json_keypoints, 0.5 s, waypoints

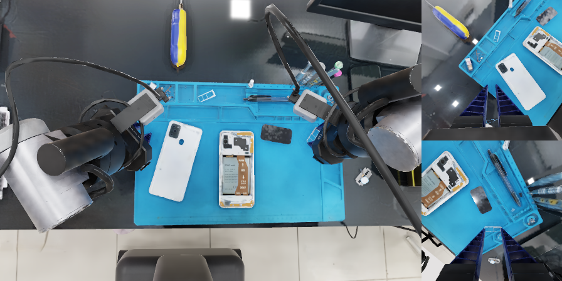R 381 -277 52, 7 12 -99, 85 -53 0, 37. L 384 71 46, 32 -38 -87, -75 -66 1, 20. Camera 301 11 693, 10 -11 -99, 1 -99 11
{"right": {"points": [372.2, -290.5, 170.9, 357.0, -261.5, 52.0, 404.9, -291.6, 52.0]}, "left": {"points": [345.1, 116.5, 150.4, 369.0, 58.3, 46.3, 399.0, 84.7, 46.1]}}

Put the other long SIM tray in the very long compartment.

{"right": {"points": [429.4, -175.5, 163.6, 431.6, -138.3, 46.5, 466.1, -178.2, 46.4]}, "left": {"points": [267.4, 205.9, 146.7, 304.6, 155.3, 42.7, 326.9, 187.1, 42.4]}}
